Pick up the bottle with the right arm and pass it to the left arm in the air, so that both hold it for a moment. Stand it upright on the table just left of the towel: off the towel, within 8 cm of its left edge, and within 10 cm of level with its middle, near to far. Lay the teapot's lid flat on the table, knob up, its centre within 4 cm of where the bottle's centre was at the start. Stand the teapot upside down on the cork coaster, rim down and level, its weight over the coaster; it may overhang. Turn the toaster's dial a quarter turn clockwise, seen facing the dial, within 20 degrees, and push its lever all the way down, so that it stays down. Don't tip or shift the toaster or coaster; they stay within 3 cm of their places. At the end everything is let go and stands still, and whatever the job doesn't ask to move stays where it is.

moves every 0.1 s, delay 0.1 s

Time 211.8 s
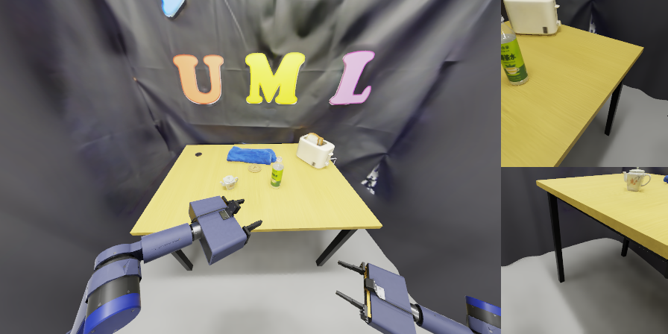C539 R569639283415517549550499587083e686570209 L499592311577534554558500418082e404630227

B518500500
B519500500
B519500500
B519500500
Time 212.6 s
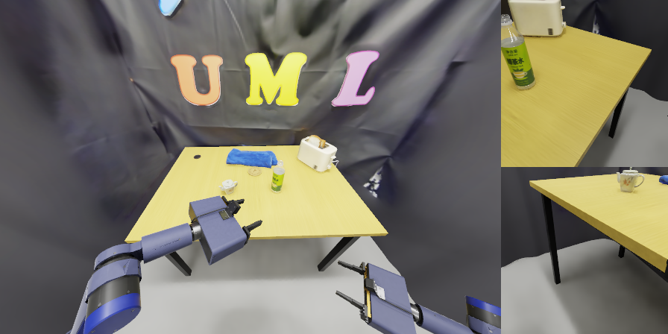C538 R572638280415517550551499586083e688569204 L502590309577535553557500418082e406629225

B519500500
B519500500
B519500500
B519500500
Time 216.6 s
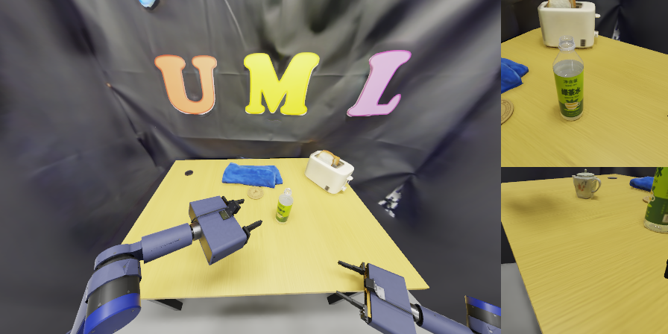C539 R570643282415517550551499586083e687574206 L501595311577535553557500418082e405634227

B519500500
B519500500
B519500500
B519500500
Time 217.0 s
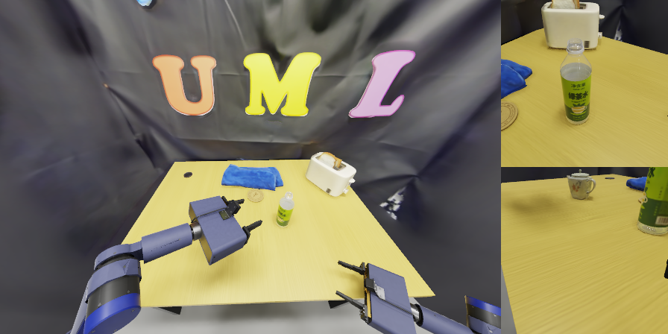C539 R570638287415517549550499587083e687569212 L501590315577535554557500418082e405629231

B519500500
B519500500
B519500500
B519500500
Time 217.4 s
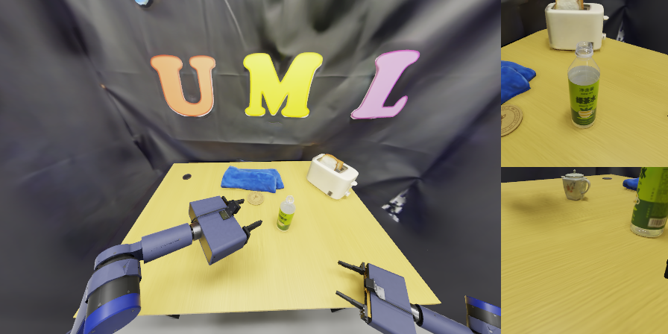C540 R572641282415517549550499587083e689573207 L503594310577535554557500418082e407633226

B519500500
B519500500
B518500500
B518500500
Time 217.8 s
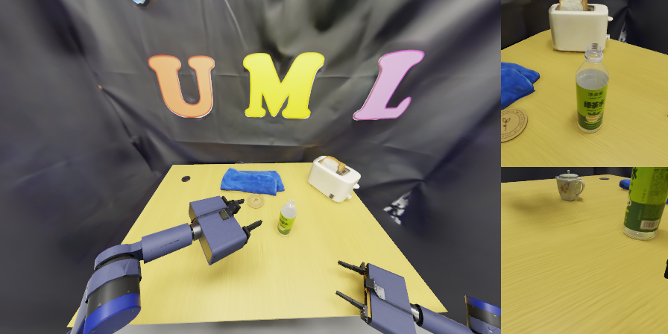C539 R572642288414517549549499587083e690573214 L503594316577535554558500418082e408633231

B518500500
B519500500
B519500500
B519500500
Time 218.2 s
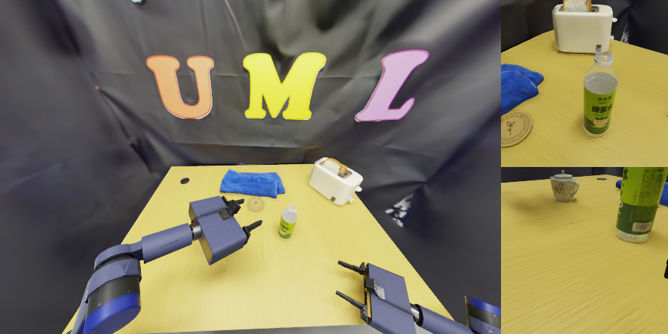C539 R574640282415517550550499586083e691571206 L505593311577535553557500418082e409631227

B519500500
B519500500
B519500500
B519500500
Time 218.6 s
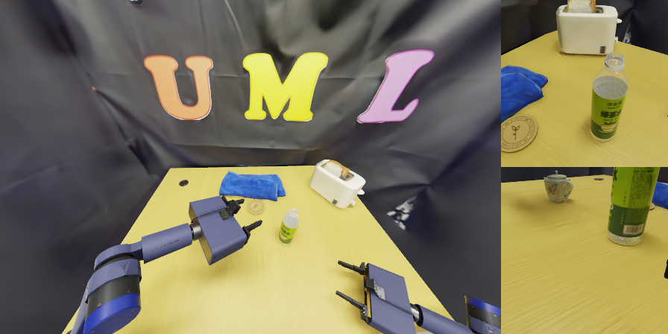C539 R568640284415517549550499587083e685571209 L499593312577535554557500418082e403631228

B519500500
B519500500
B519500500
B519500500
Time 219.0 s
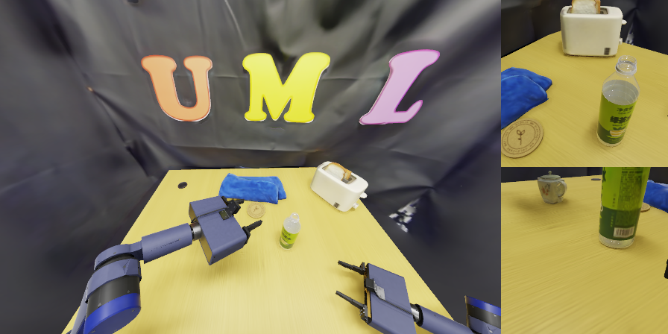C540 R571640282415517549550499587083e688571207 L502592310577535554558500418082e406631226

B518500500
B518500500
B518500500
B519500500
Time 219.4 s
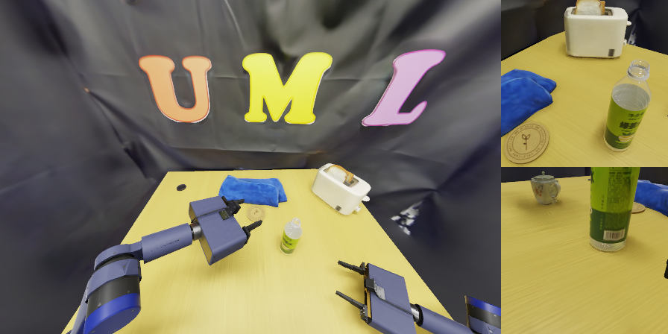C540 R569642282415517549550499587083e686573207 L499594310577535554557500418082e404633226

B519500500
B519500500
B519500500
B519500500
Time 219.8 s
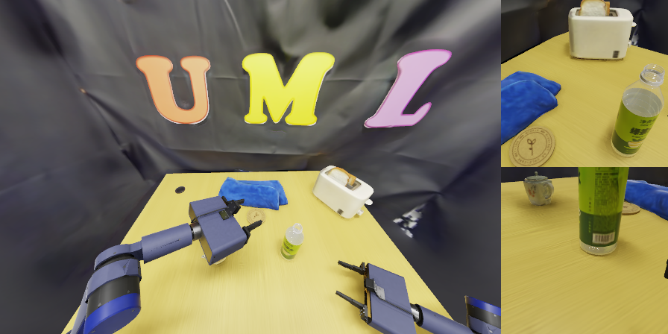C539 R570640282415517549550499587083e688571208 L501592311577535554558500418082e406631226

B519500500
B519500500
B519500500
B519500500
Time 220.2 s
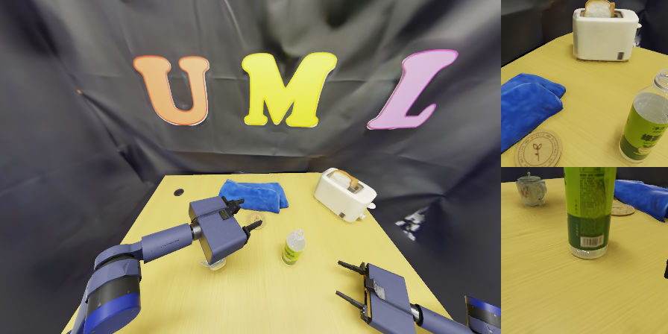C539 R568640281416517551552499586083e684571204 L499592311578535552556500417082e402631228

B514500500
B509500500
hold
hold
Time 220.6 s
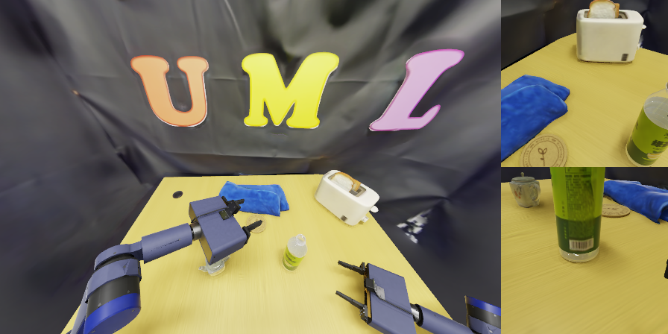C539 R570639282415517550551499586083e686570206 L501591310577535553557500418082e404630227

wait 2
R497502499e499503500
R489504499499498500500e497510500
R481507500499497500500e493519500
R475509502500497500500e490527500
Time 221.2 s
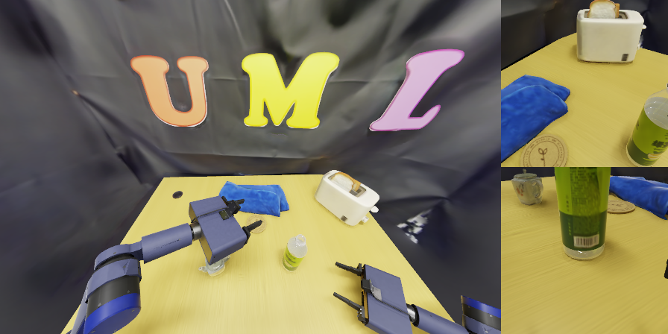C539 R567641281414518548549501587083e685574206 L501591310577535553557500418082e404630227

R473509505e487531499
R475507511e485532498
R478506514501501499500e485531497
R483503516502503499500e486527496
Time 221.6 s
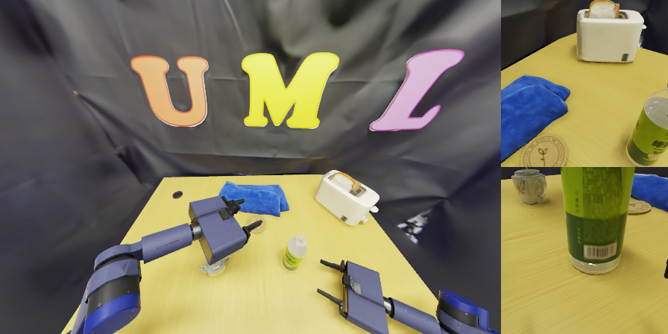C539 R557644284413518546547502588083e680585205 L501591310577535553557500418082e404630227

R488501515502503500500e488521496
R493500509e492513498
R497500503e497505499
hold
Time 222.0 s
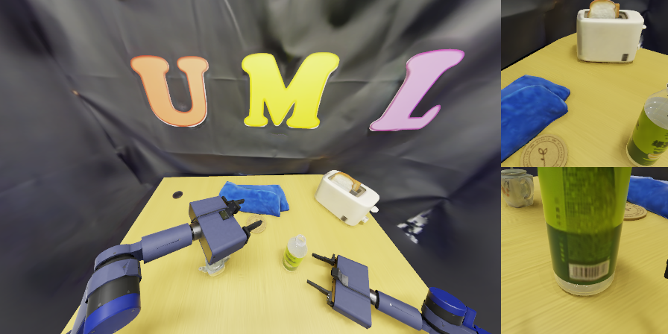C539 R552645290415518549550499587083e675594204 L501591310577535553557500418082e404630227

hold
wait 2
R495501503500501500500
R490502506
R489501508
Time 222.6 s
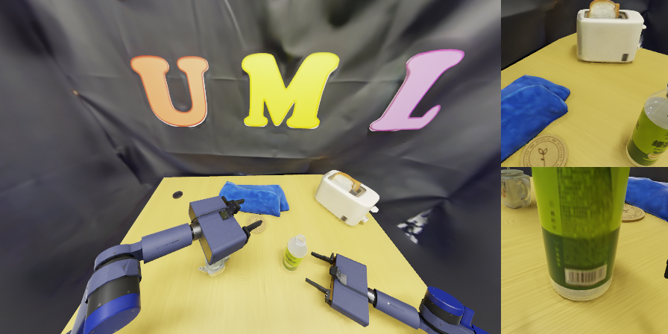C539 R551645291415518550551499586083e675595204 L501591310577535553557500418082e404630227

R490501506
R490502506
R489502507
R488502507
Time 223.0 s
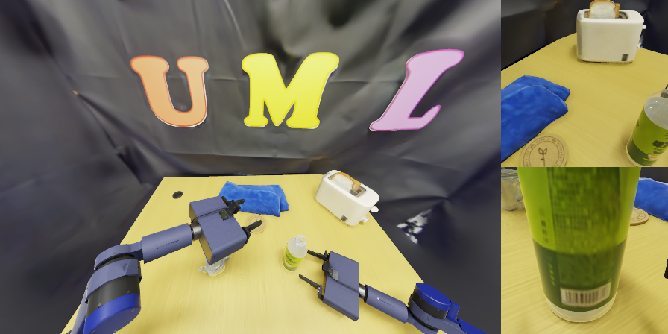C539 R546646294415518550551499586083e672598209 L501591310577535553557500418082e404630227

R488502507
R490501506500501501500
R490501506
R489503507
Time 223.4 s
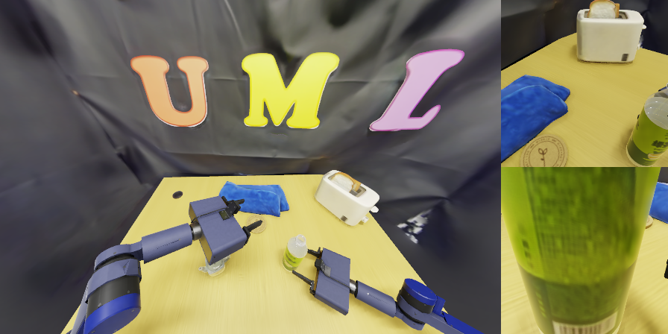C539 R541646297416517551552499586083e669600212 L501591310577535553557500418082e404630227

R488503507
R488501506
R494500503500500500468
R498500501500500500468
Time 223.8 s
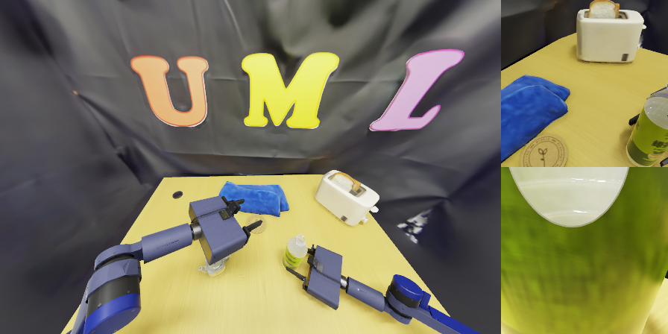C539 R537647299416517551552499586083e666603215 L501591310577535553557500418082e404630227

R500501500500500500481
R500501500500500500488
R500500500500500500488
R500500500500500500488
R498492502
R495483504
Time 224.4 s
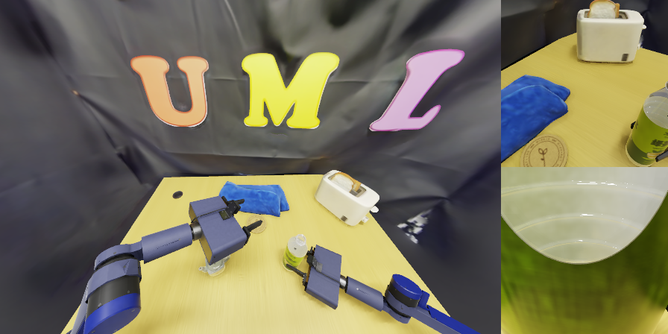C539 R536647300416517551552499585064e665602217 L501591310577535553557500418082e404630227

R487476510
R481473515
R475471520
R471471523
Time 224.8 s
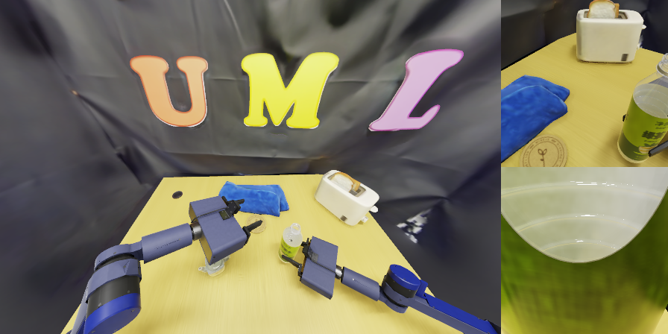C539 R530639305415517550551500586064e666598231 L500593310576535555558500419082e406631225

R469470524
R469470524
R469471524
R469471524
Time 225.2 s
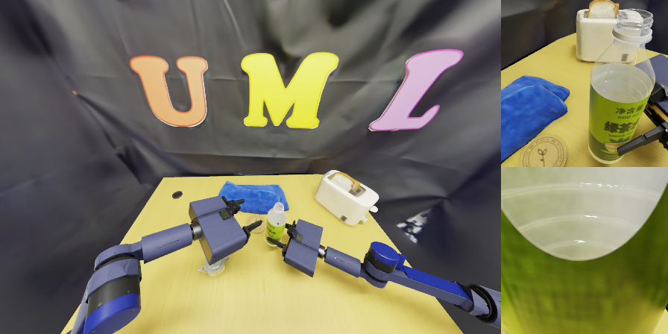C539 R517626315415517550551499586064e659590249 L500593310576535555558500419082e406631225

R481483513
R494495502
hold
hold
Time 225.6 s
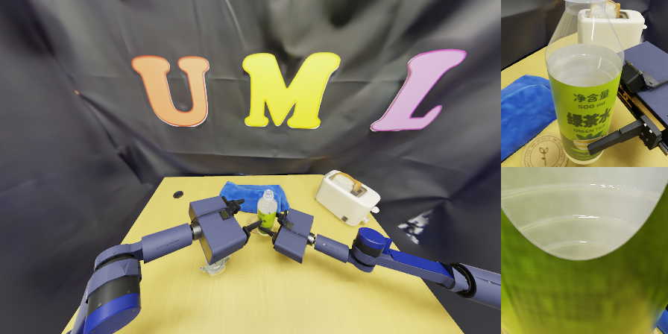C539 R511619320416516551552499585064e653584255 L501591310577535553557500418082e405630227

hold
L508504506e504499502
L526512519e515496507
L539517525e522494510
L533514519e518495508
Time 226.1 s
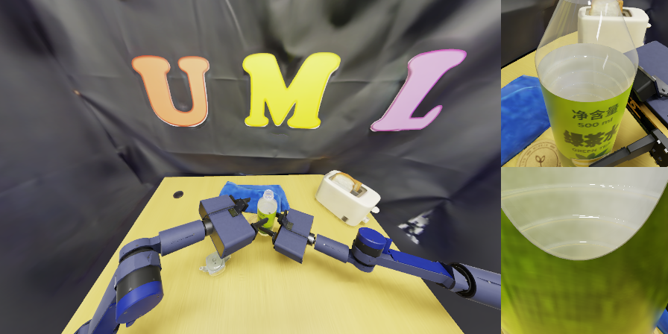C539 R511619320416516551552499585064e653584255 L508595315577535553557499418082e408629228

L514506508e508498503
L503500501
hold
hold
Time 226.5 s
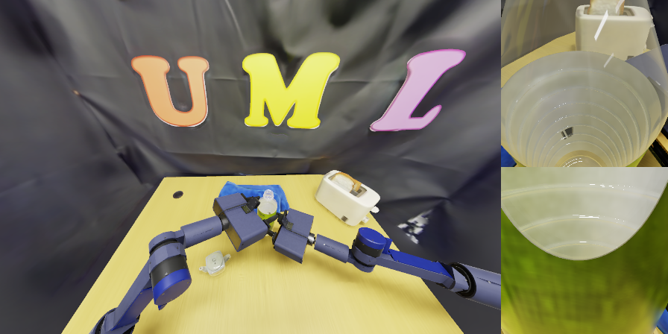C539 R511619320416516551552499585064e653584255 L514598319577535553557499418082e412628230

hold
L500500500500500500467
L500500500500500500468
L500500500500500500480
L500500500500500500487
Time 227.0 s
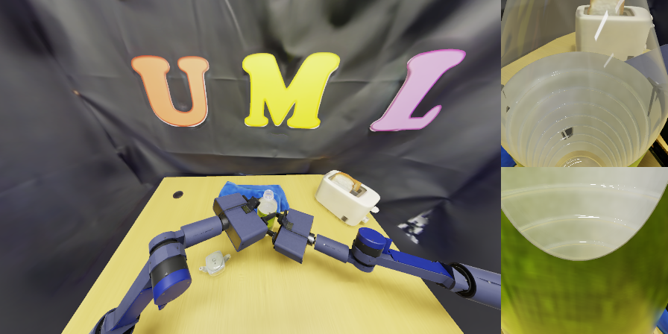C539 R511619320416516551552499585064e653584255 L514598319577535553557499418063e412628230

L500500500500500500487
L500500500500500500487
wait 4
R500500500500500500520
R500500500500500500520
R500500500500500500511
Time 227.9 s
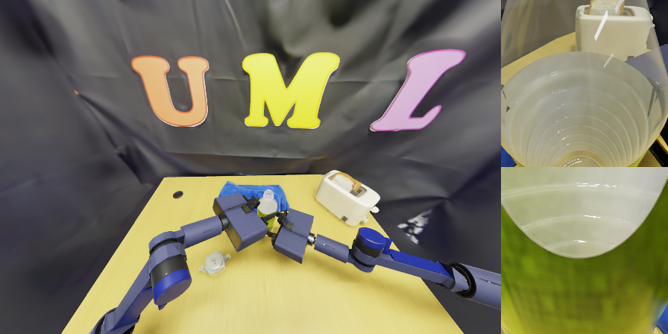C539 R511619320416516551552499585077e653584255 L514598319577535553557499418063e412628230

hold
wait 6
L498491501
L496482502
L489472507
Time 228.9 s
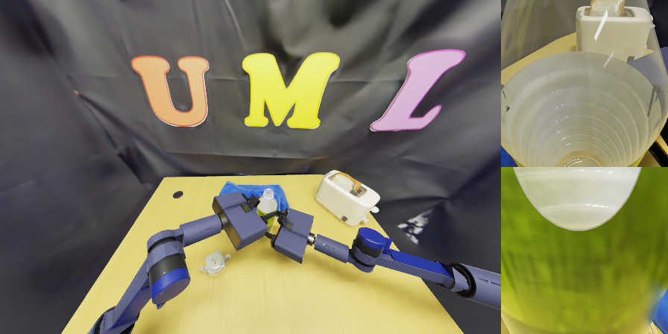C539 R511619320416516551552499585082e653584255 L513595319577535553557500418063e412627232

L483466511
L476465516
L472465519
L483480511
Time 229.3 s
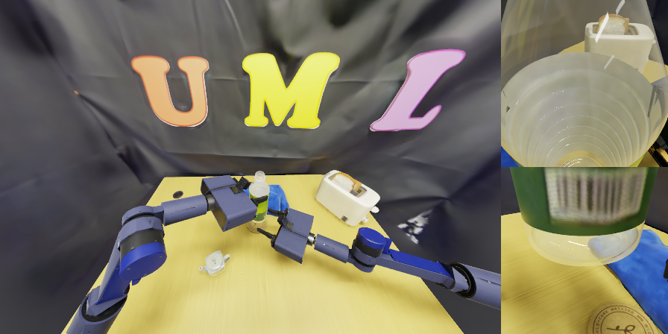C539 R511619320416516551552499585082e653584255 L507583323577535553557499418063e411623241

L496495503
hold
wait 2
L495506507499498500490e496502498
L478520526499493499490e483505495
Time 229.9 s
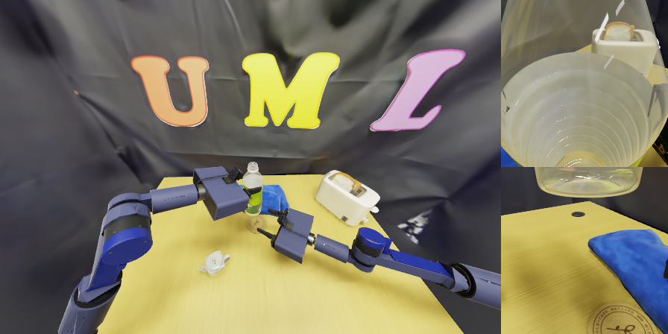C539 R511619320416516551552499585082e653584255 L502578327577535554557500418063e408620245

L455538546498488499490e466509490
L432553559498484499490e454510486
L416559562499482500490e448509481
L406560555500482501490e448506479
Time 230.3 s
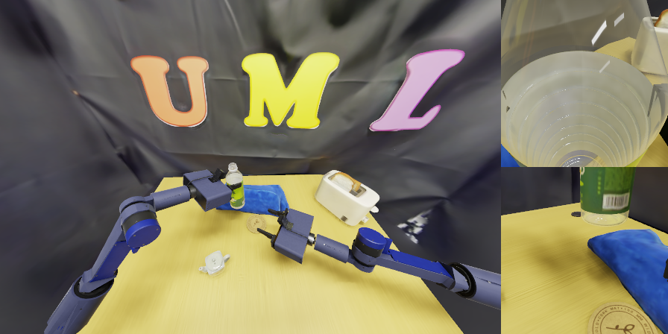C539 R511619320416516551552499585082e653584255 L480595348566534567572497430063e394623241

L407552544501483501490e452503479
L421541531501487502490e462500483
L450524516501493502490e477499489
L481509505500497501490e491500495
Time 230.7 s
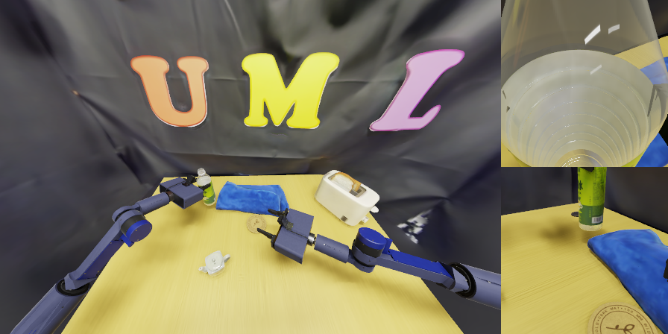C539 R511619320416516551552499585082e653584255 L447614364550535579585499447063e376624234

L497502501
hold
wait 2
L501506501e490496500
L501518501e471488502
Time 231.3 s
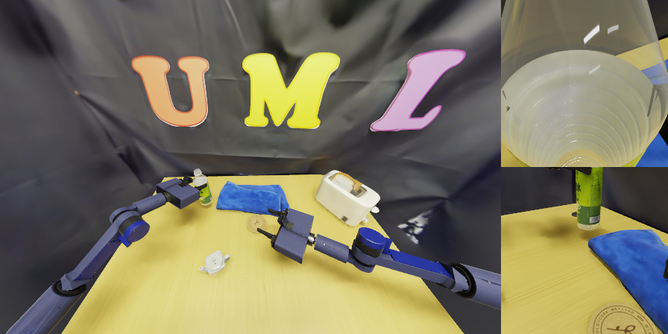C539 R511619320416516551552499585082e653584255 L442616366548535581586500449063e374624233

L498522500e467486501
L496512500e483493500
L499502500
hold
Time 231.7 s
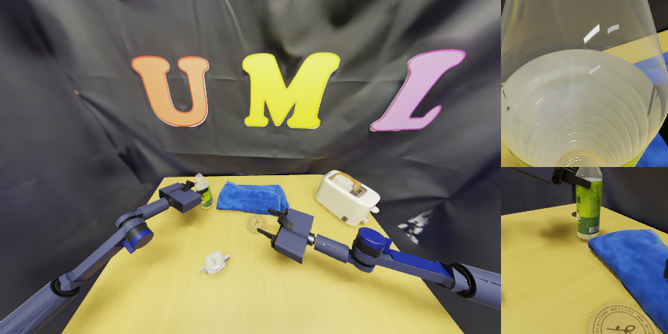C539 R511619320416516551552499585082e653584255 L442623366548536580586500449063e365620234

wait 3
L500502500
L500503500
L500503500
L500503500
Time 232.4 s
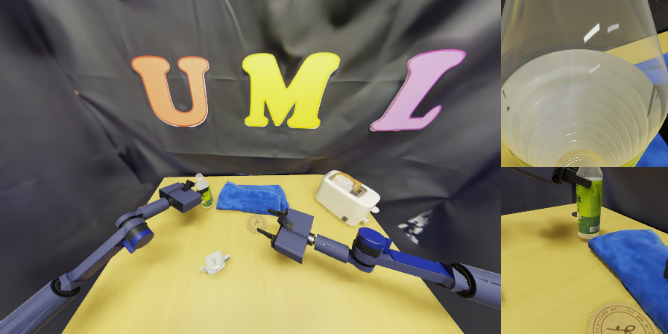C539 R511619320416516551552499585082e653584255 L442623366548535581586500449063e365620234

L500502499
L499502500
L500503500
L500503500
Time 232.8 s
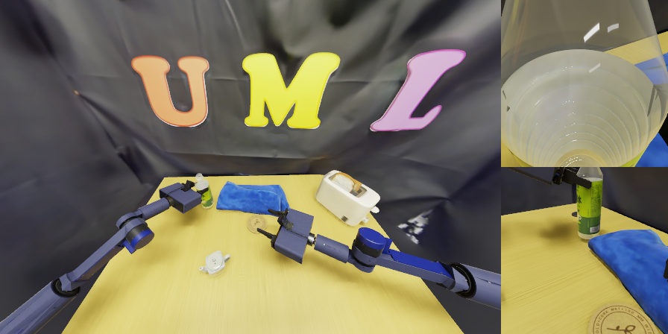C539 R511619320416516551552499585082e653584255 L442623366548535581586500449063e365620234

L499503500
L500503500
L500503500
L500503499
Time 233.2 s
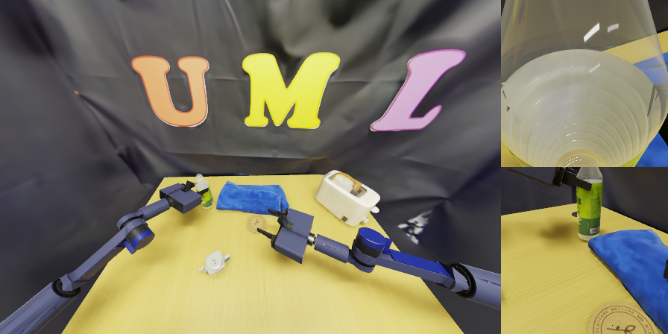C539 R511619320416516551552499585082e653584255 L442624366548535581586500449063e365620233

L500503499
L500503500
L500503500
L500503500
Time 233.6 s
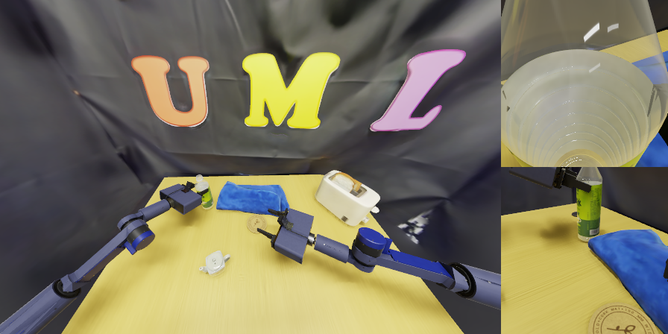C539 R511619320416516551552499585082e653584255 L442625366548535581586500449063e365621233

L500503500
L500503500
L500503500
L500503500
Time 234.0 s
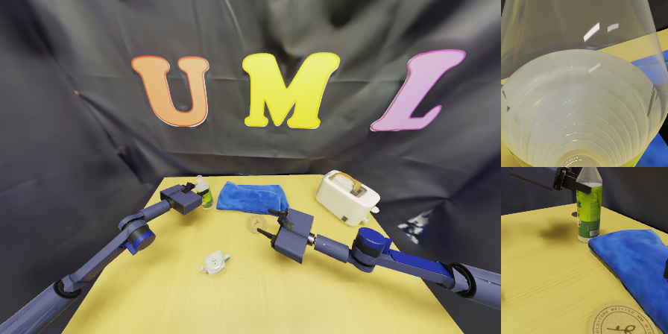C539 R511619320416516551552499585082e653584255 L442626366548535581586500449063e365621233

L500503500
L500503500
L500503499
L500500500
